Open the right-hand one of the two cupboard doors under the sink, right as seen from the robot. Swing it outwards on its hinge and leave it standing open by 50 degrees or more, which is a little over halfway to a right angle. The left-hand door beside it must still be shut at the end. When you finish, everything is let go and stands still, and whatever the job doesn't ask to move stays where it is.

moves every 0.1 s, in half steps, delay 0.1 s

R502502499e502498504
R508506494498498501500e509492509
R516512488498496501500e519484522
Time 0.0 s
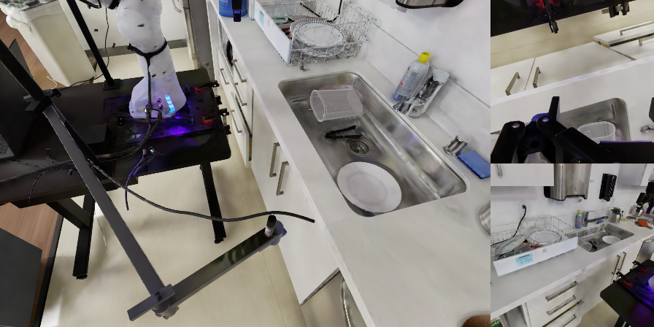C552 R495571450499599513499487599088e375502442

R530520479496494500500e535472534
R544530467494490501500e551462551
R554540456494486501500e570452562
R561552448495484503500e591444569
R569564440495480504500e613442567
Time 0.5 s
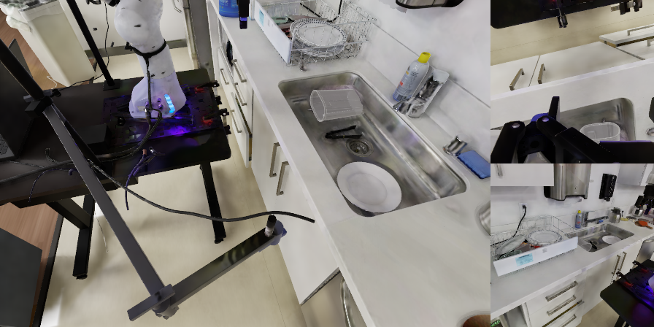C552 R501577445499599510493490599088e383497447

R572576429496478506500e633442562
R575590421497474508500e652444548
R573604413502472508500e671450532
R571620408506470508500e683460511
R564634404510468506500e691472485
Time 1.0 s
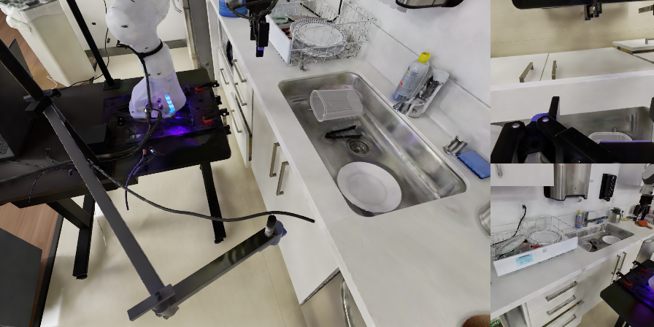C552 R511595431494600507479492597088e405489454

R557648403515468504500e693486457
R547658406521468501500e689500430
R538668410523468498500e680516403
R530672416528468493500e663532378
R526674425530470488500e645548358
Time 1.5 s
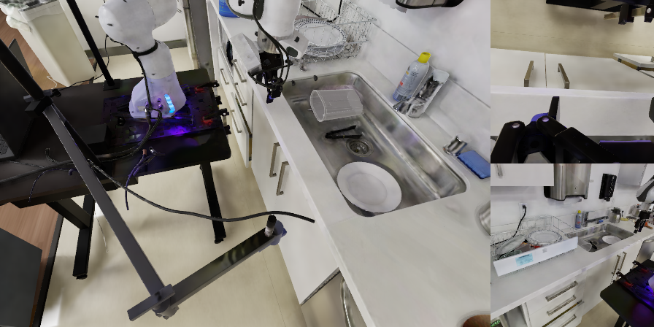C552 R516624415491598516461482590088e434489445

R520672432531472481500e621564341
R520668441532476473500e590578325
R522662454532478465500e560592313
R526648463532484460500e531602312
R533632473527488456500e503608318
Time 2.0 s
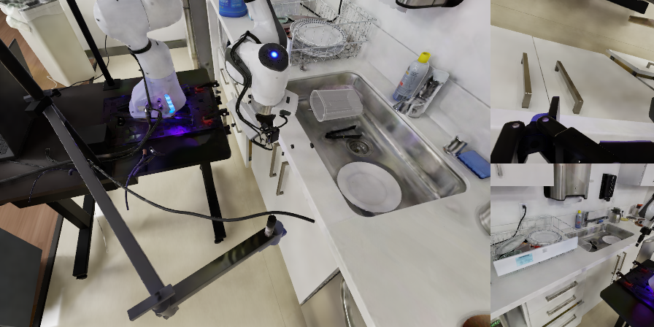C552 R514654404500595532445473579088e450500419

R541614474523492451500e479614328
R546596475518496449500e457616343
R549580472513502449500e441616360
R550564469509504451500e429614377
R550548467506508453500e421610394
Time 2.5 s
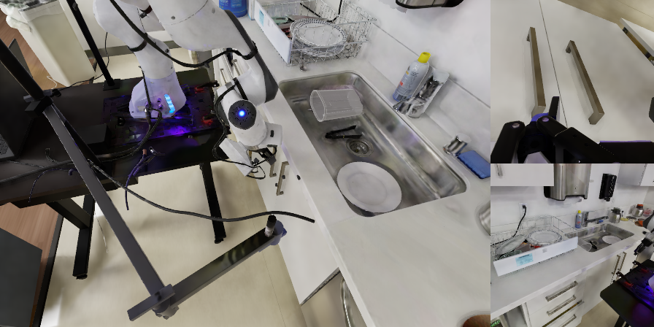C552 R518673400524587543437481575088e445518392

R550536462501510457500e420604410
R548526461499510461500e422596427
R544516463497510466500e427584442
R539510466497510470500e439572456
R533504471497508475500e451556468
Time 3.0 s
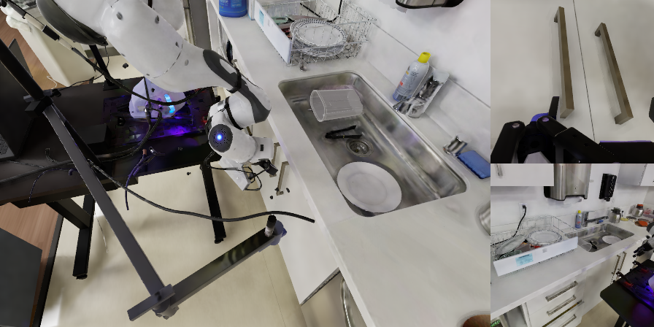C552 R523678395544580541439494579088e433533379

R524502477496506482500e465540479
R518498482497502488500e479526488
R514496489496502493500
R513496489497500495500
R509496491496500495500
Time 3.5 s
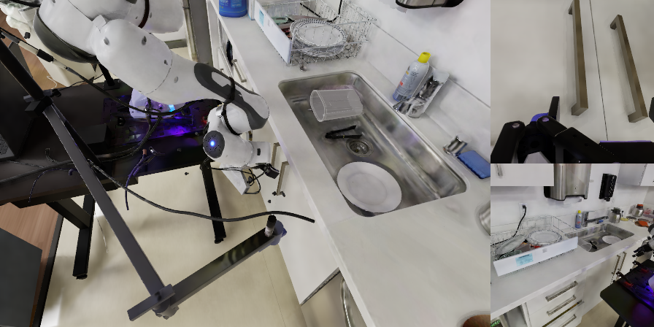C552 R525679393550577540441497580088e428538376

R506496490496498495500
R505496491
R502498495
hold
hold
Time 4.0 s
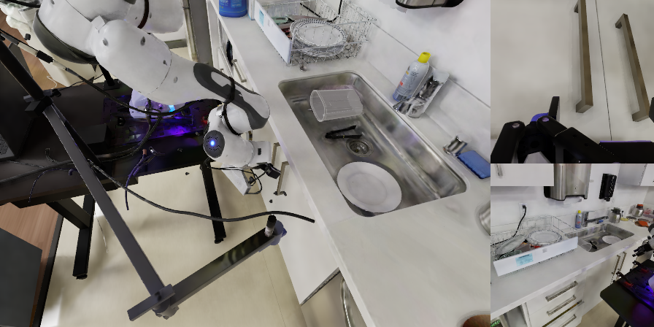C552 R526678392551577538440500580088e428539376

hold
hold
hold
hold
hold
R517524507500502500460
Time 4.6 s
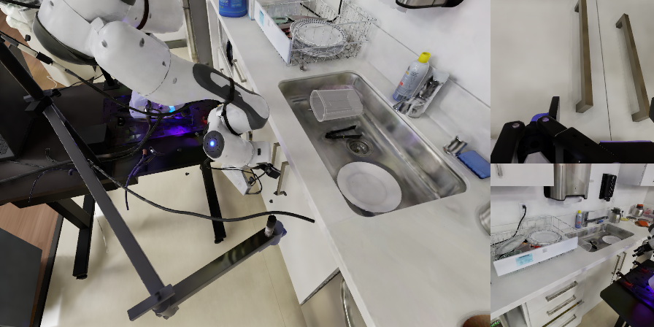C552 R526678392551577538440500580088e428540375

R532546516500502500460
R544562523500500500460
R541558520501500502466
R537560517501498502477
R529556510499498503486
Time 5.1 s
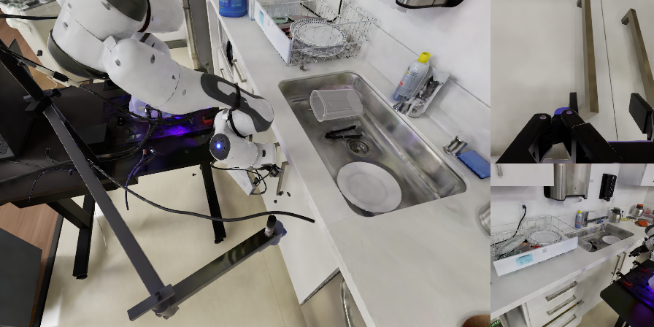C552 R532685395553576539441500581046e431547373

R523550507
R518546505
R515542504
R511536504
R511534504
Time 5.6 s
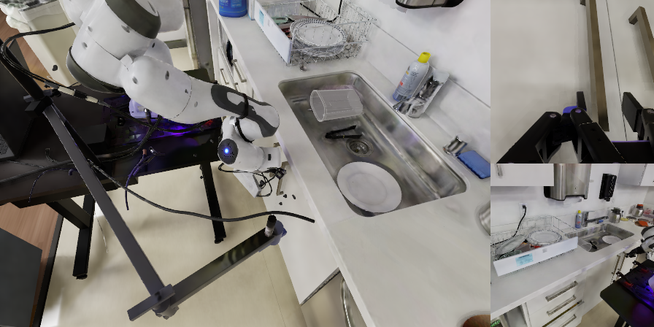C552 R537690397553575539441500581042e436554372

R509532505
R506532504
R506530504
R503524501
R500520500
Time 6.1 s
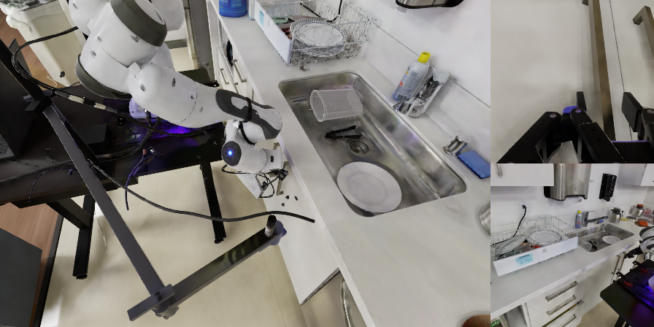C552 R539693398553575539441500581042e438557372

R496516500498498505500
R496516500498498505500
R494514501498498505500
R496512500
R498506501
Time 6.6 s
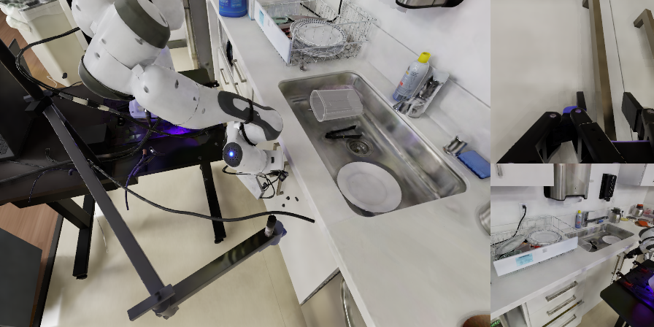C552 R539695398552576539440500580042e439558372

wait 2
R496496497
R495496498
R496496500
R496496500
R498494501
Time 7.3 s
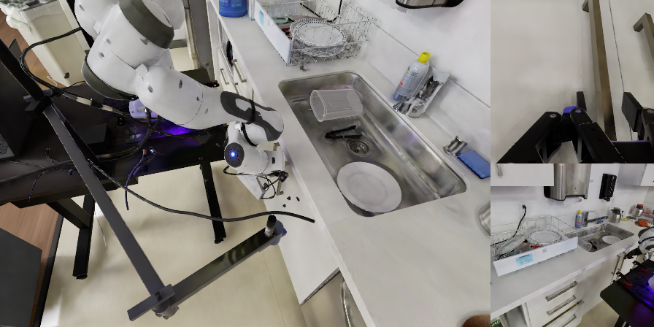C552 R539696398551577539440500580042e440558373

R498496501
R496496502
R497496504
R498498505
R498498505
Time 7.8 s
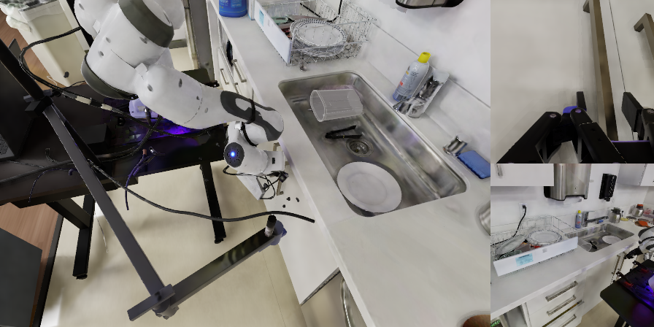C552 R539695397551577538441499581042e440557373

R497498504500498500460
R499498503500498500460
R498498501500498500461
R500500500500500500471
R500500500500500500481
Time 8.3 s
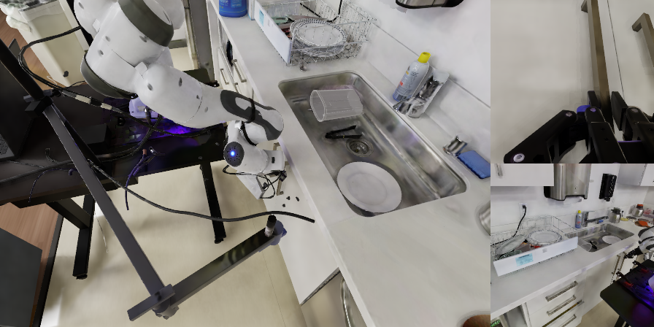C552 R538695398551577538440499580016e440557373

R500500500500500500485
R484500494498496501485
R470500488498494501485
R442500477495490504490
R421500465494486505490
R411500459494484505490
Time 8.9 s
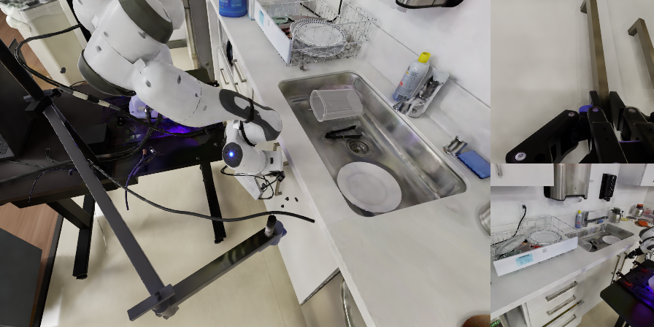C552 R534695396548578539438499579016e439554373

R403500452492484506490
R402500445492482506490
R403502443489482505490
R424502454493486504490
R430502452491486504490
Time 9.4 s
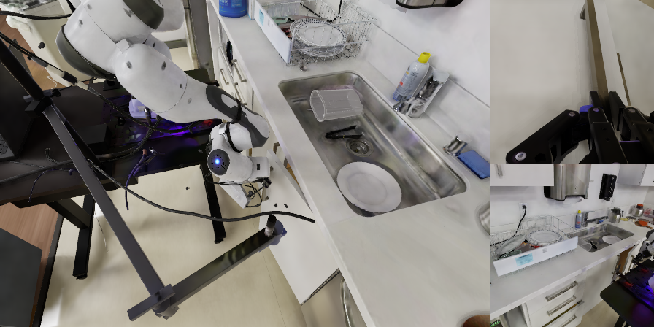C552 R517695387541582540432498573015e436545374

R431502449492484502490
R425502443490480503490
R439502452492484502490
R441502447492484502490
R441502442494482501490
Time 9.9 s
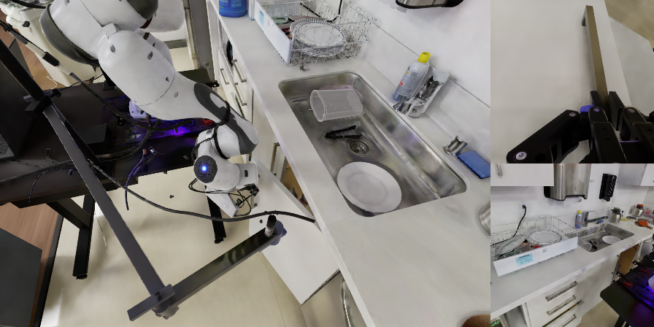C552 R505695378535585539427499569014e433540376

R436502438495480503490
R448502448494482501490
R449504440494482501490
R450504438494480501490
R446504431494478501490
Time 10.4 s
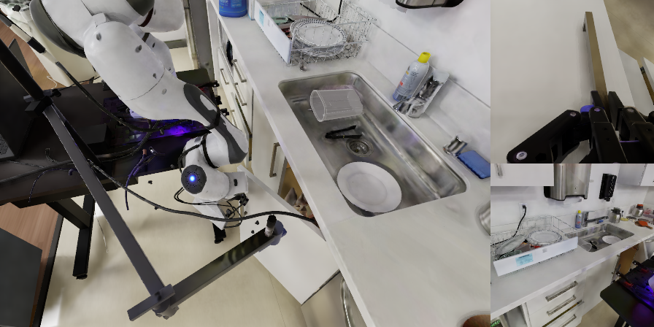C552 R495695367529588538422499563013e432537377

R456504441494480501490
R456504437494480501490
R458504432495480503490
R454506424493478504490
R461506434495482503490
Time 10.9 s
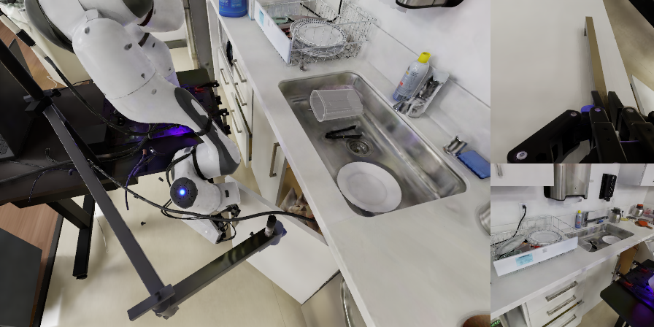C552 R486695355524590536417499556013e431537377

R463506429495482503490
R463506424495482503490
R462506418495480503490
R469506426494482501490
R473506431494484501490
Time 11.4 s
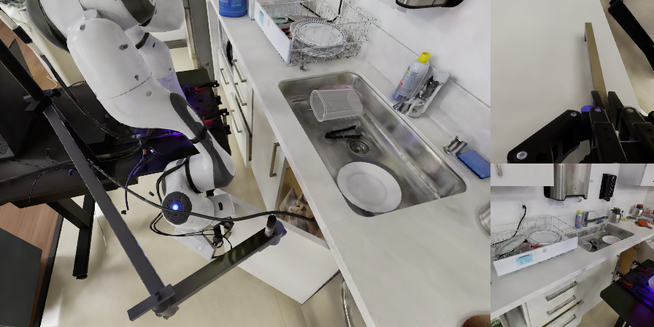C552 R480695341518592534413499549012e432539376

R476508438496484500490
R482508444496486502490
R484508450498486501490
R485508456498488501490
R487508460497490499490
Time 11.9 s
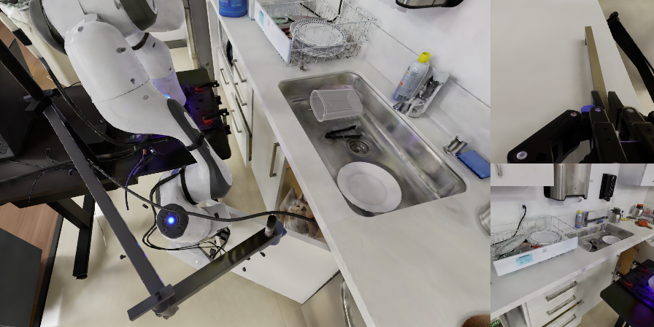C552 R477695333515593532410499544013e432541375

R489508463497492499490
R490508465497492499490
R490508465497492499490
R489508463497492499490
R491508467497494499490
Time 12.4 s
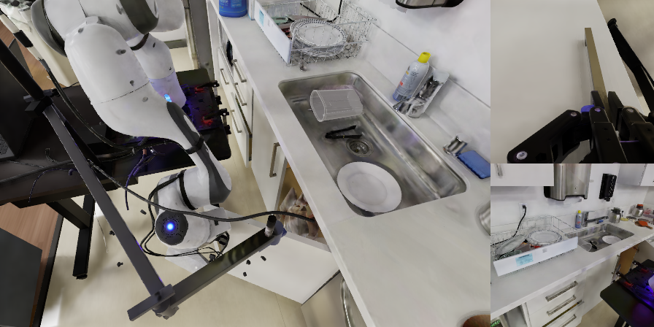C552 R476695330514594532409499542013e432542375

R491508473
R492508479
R494508483
R494508483
R494508483
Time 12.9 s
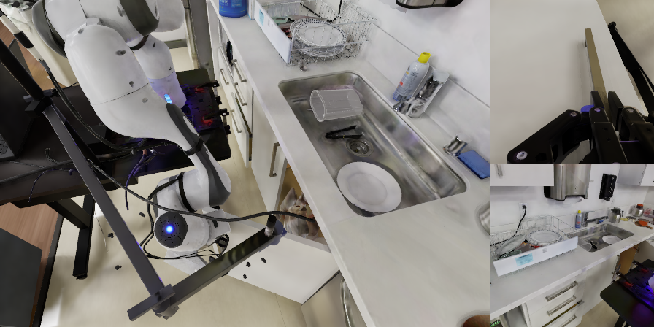C552 R476695328513594531409499541013e432543375

R495508485
R495508489
R497508495
R498508501
R499508503
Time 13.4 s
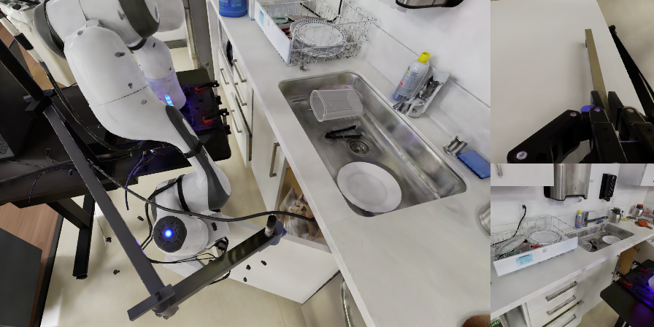C552 R475695326513594531408500539013e432543374

R498508505
R498508505
R498508505
R498508505
R498508505
R498508505
R498508505
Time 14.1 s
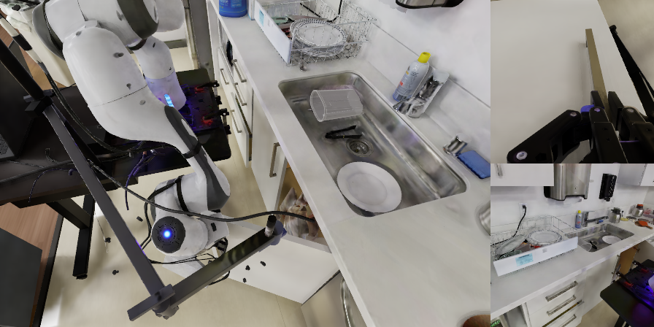C552 R475695325514594531408500540013e432544374

R498508505
R498508505500500500540
R498508505500500500540
R488484493486500507540
R481454478469498513540
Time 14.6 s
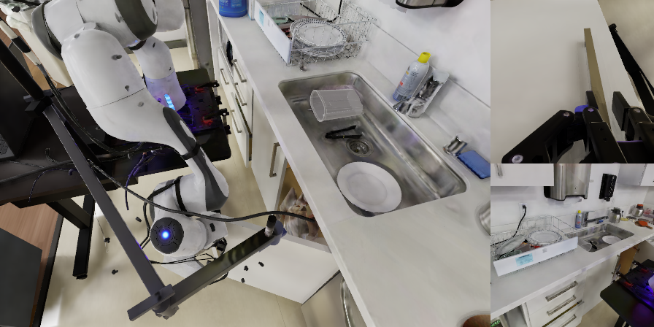C552 R474697326514594530409500541032e432542375

R470410466457498521540
R458372465451498526540
R469382482464500522537
R483404502478500515528
R494436514489502510519
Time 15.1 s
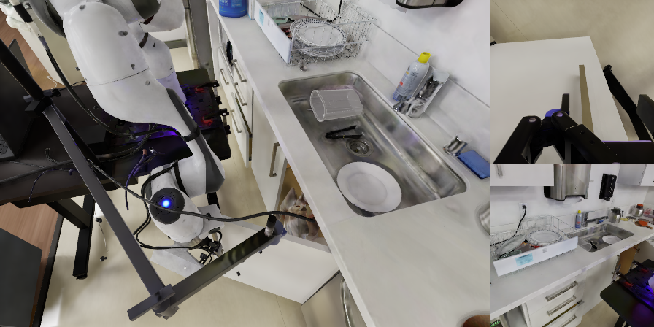C552 R468686317505600508408501539079e434534379

R495460513494502505510
R498472510495502504500
R502474508495502504500
R504474505
R506478504
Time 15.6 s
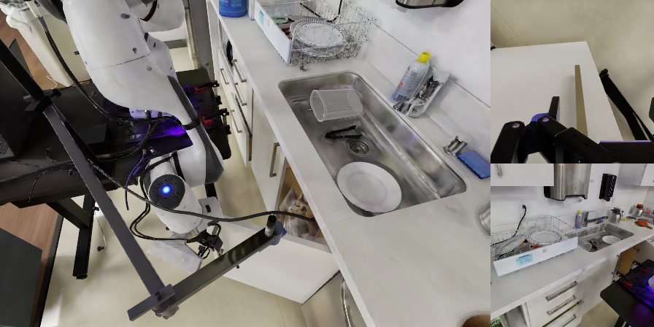C552 R467683319503600505408501539088e436528382

R504486503
R501494502
R496502500
R496506497
R499506498
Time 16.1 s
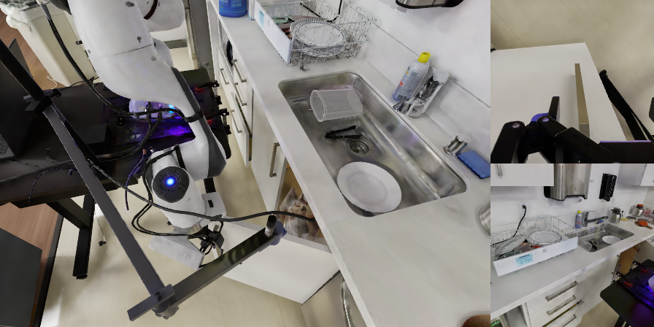C552 R467680319502600505408500539088e437526383

R501506497
R504506498
R504506498
R504506498
R504506498
R503504496
R503504496
R505502496
R504502494
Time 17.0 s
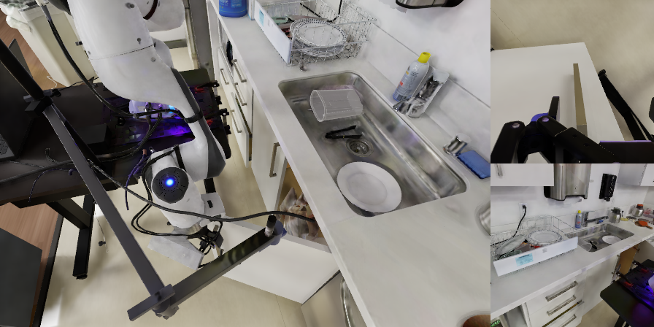C552 R467681320502600505408500539088e437526383

R504500494
R503500496
hold
hold
hold
hold
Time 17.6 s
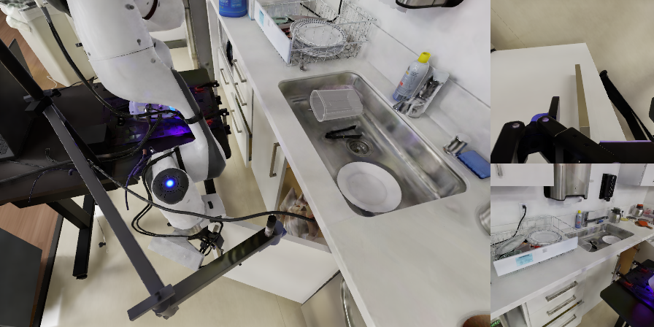C552 R468681319502600505408500540088e437527383

hold
hold
hold
hold
hold
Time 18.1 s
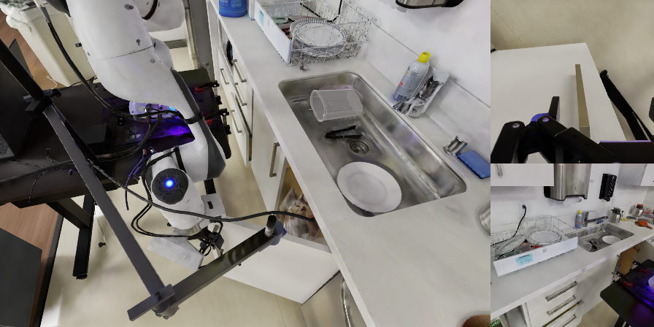C552 R468681319502600505408500540088e437527383

hold
hold
hold
hold
hold
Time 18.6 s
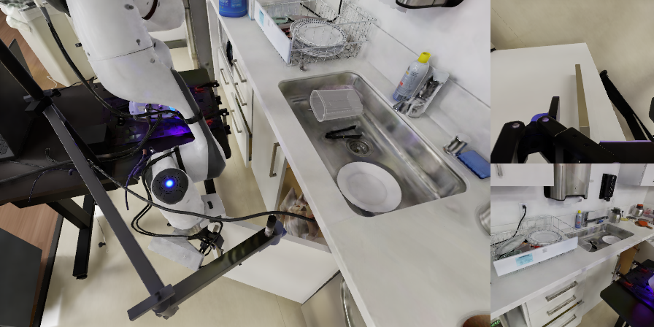C552 R468681319502600505408500539088e437527383

hold
hold
hold
hold
hold
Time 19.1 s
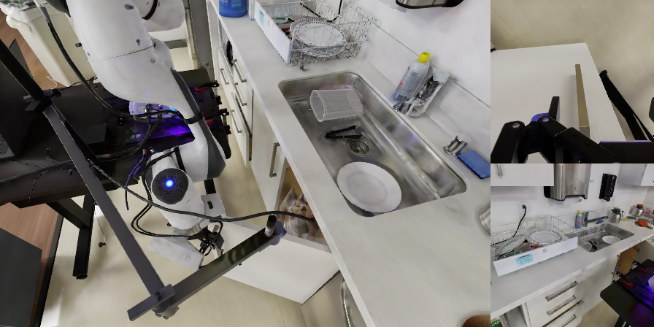C552 R468681319502600505408500539088e437527383

done
